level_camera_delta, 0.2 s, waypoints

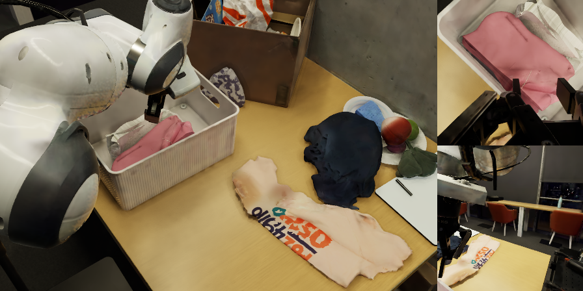R -147 702 783, -20 95 25, 12 -23 97, 45. Camera 959, 0 72 69, 100 0 0

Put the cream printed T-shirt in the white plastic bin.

R571510443493523500499
